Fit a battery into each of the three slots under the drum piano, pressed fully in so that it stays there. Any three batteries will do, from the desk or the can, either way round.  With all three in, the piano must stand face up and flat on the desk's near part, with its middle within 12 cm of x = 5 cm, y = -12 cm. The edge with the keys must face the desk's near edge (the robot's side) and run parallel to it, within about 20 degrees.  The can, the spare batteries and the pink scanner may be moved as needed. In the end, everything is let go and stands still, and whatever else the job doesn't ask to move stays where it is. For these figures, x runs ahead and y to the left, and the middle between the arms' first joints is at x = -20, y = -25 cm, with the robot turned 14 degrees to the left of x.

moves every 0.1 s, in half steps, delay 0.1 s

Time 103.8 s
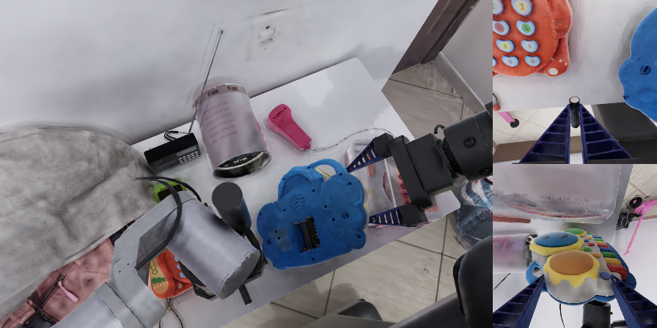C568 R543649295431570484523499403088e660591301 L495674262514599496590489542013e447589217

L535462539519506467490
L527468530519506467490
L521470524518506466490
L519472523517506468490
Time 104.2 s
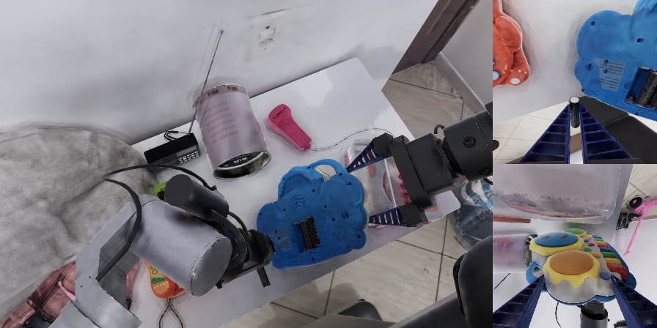C568 R543649295431570484523499403088e660591301 L503666269538592507586462534013e446589211

L516474524518506469490
L517474522519506467490
L516474521517506468490
L516472521517506468490
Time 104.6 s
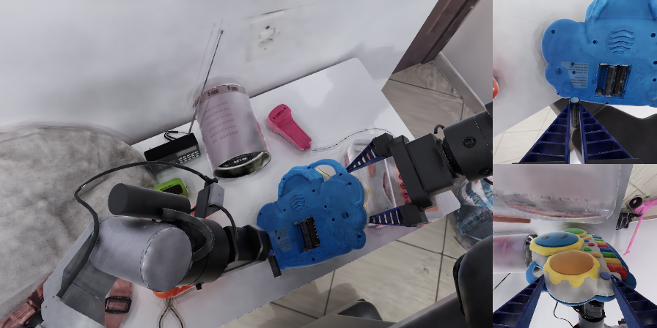C568 R543649295431570484523499403088e660591301 L509660274562577515574436521013e446591205

L508484514511502481490
L499498506
L498498503
hold
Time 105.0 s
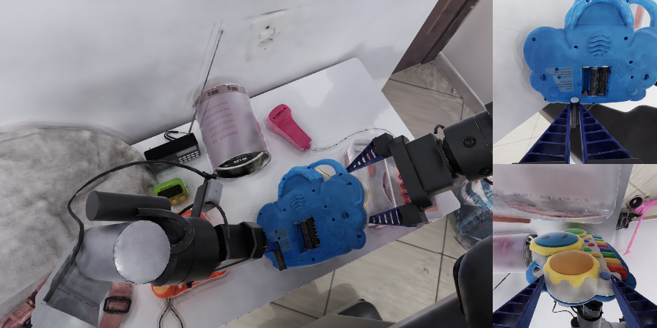C568 R543649295431570483523499403088e660591301 L510658275568571518569429517013e446592204

hold
L505496512504496500490
L507496523508490502490
L510496527510488503490
L510496522511492502490
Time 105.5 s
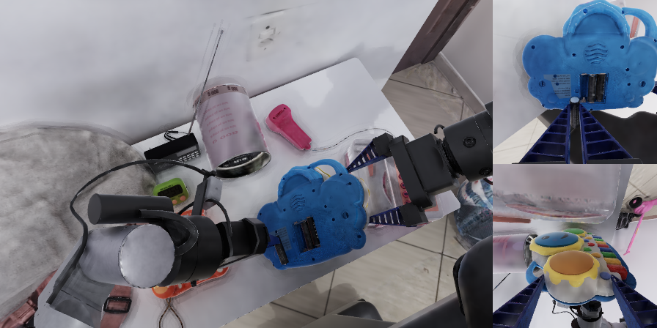C568 R543649295431570483523499403088e660591301 L511657279566570526568429518013e446591203

L511496521511492502490
L511498521510490503490
L512498519508492502490
L511498516506494501490
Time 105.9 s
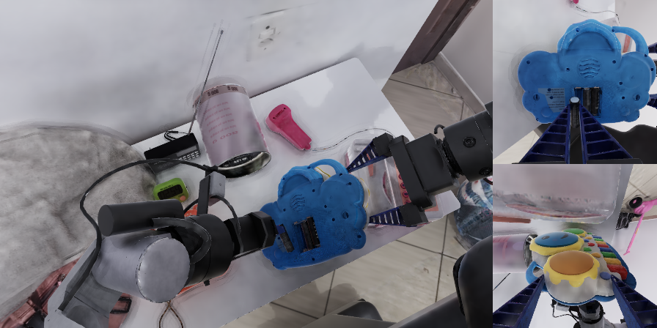C568 R543649295431570483523499403088e660591301 L513657283564570534568429518013e446591202

L510504511504496500490
L514508504504498500490
L515510502
L512510500500498500490
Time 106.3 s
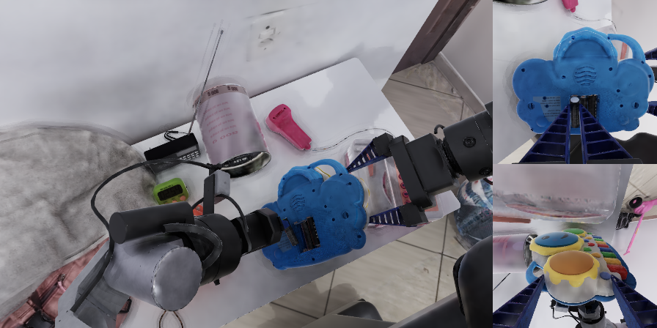C568 R543649295431570483523499403088e660591301 L515658286562569538568429517013e446591203

L510508499
L511508497
L511508497
L508508498
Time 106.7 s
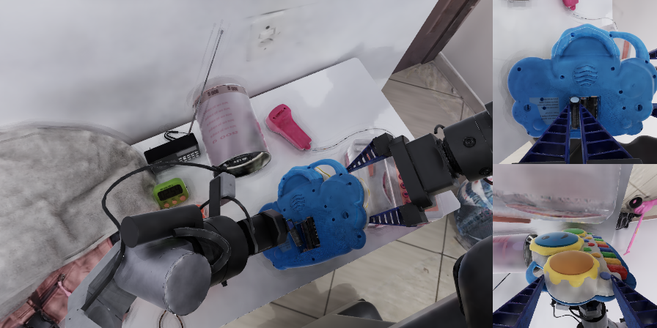C568 R543649295431570483523499403088e660591301 L517659285562569539568429518014e446591204

L507506500
L507506497
L506504494
L506504494
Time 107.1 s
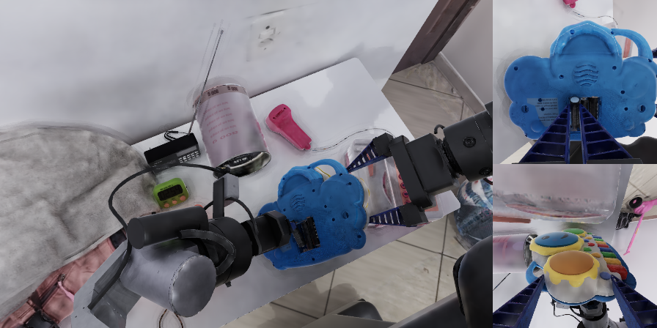C568 R543649295431570483523499403088e660591301 L518661285562569539568429517014e446592204

L505504496
L503502495
L502502492
L503502490498502499490
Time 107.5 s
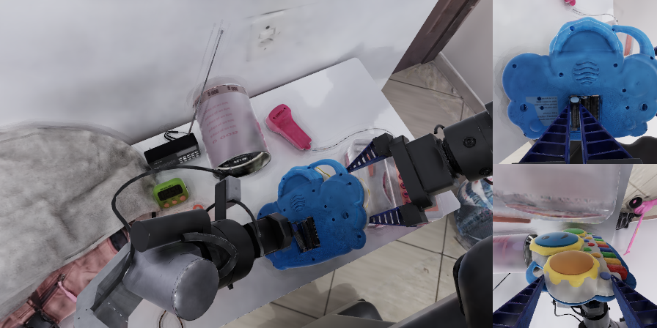C568 R543649295431570483523499403088e660591301 L519661285562568539568429517014e446592204

L503502490
L504504493494506499490
L506506494489510498490
L505506499488512497490
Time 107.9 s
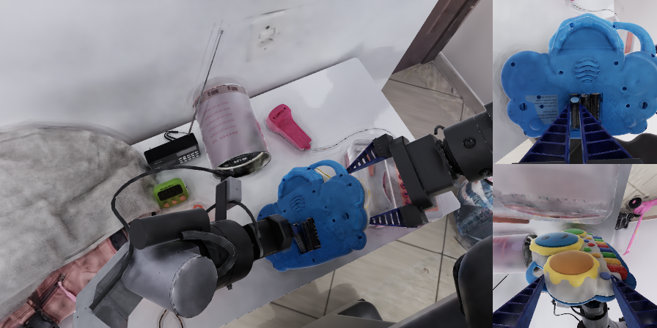C568 R543649294431571483523499403088e660591301 L519661283564569534568429518014e445592206

L504504500488512497490
L504502500489510498490
L504500500496506500490
L503500499
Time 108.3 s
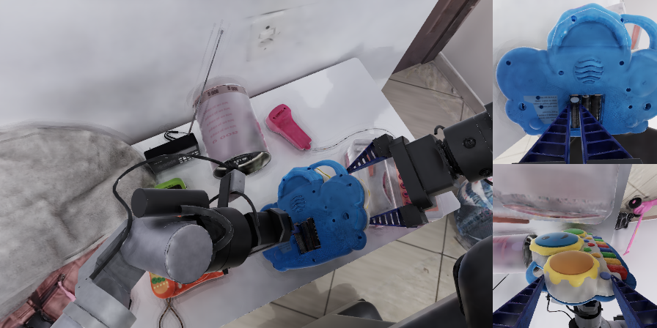C568 R543649294431571483523499403088e660591301 L520662283566570526568429519014e445594211

hold
hold
L501500498500502500514
L500500500500502500508
L500500500500500500505
